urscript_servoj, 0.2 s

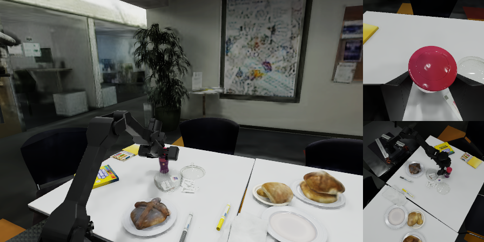R joints 16 136 96 -2 0 0, 589 171 81, 71 20 -67, 27 -96 0, 46. Camera -165 -434 538, 80 53 -28, 54 -84 -2
servoj([0.2833, 2.3734, 1.6687, -0.0364, 0.0021, 0.0075])
rq_move(118)

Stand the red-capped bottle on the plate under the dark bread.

servoj([0.2840, 2.3703, 1.6744, -0.0431, 0.0027, 0.0080])
rq_move(142)
